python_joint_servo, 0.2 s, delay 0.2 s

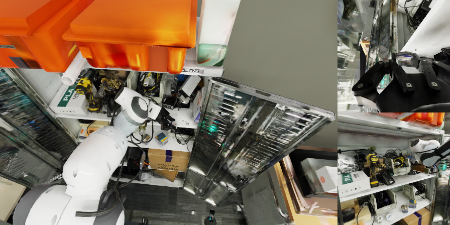R joints -11 15 9 -104 -55 119 101, 658 -178 374, 16 -67 -73, 97 25 -2, 42. Camera 153 -236 1122, 61 10 -79, 17 -99 0
arm.servo_j([-0.189, 0.263, 0.159, -1.814, -0.964, 2.074, 1.769])
arm.gripper.move(0.042)

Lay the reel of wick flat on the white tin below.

arm.servo_j([-0.163, 0.090, 0.188, -2.059, -0.988, 2.154, 1.829])
arm.gripper.move(0.002)
